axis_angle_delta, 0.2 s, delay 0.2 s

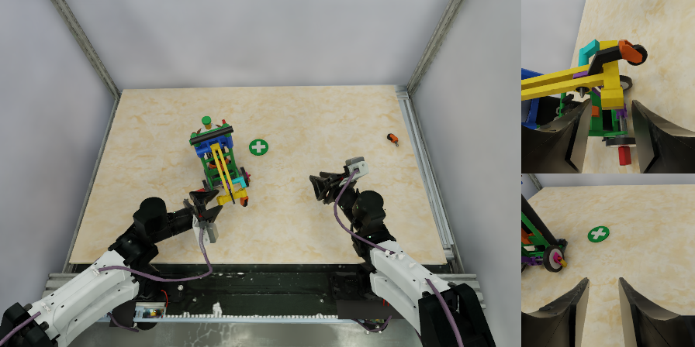R 280 -177 154, 88 47 -4, 45 -86 -25, 31. L 205 105 155, 48 -85 -21, -62 -16 -77, 44. Camera -158 -46 946, 49 4 -87, 1 -100 -4

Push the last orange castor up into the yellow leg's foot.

right position: 1.3 -3.6 -2.6; rotation: -0.78 0.60 0.20 6.5; gripper: 3.0
left position: -1.0 1.0 0.1; rotation: 0.43 0.53 -0.73 1.0; gripper: 4.4
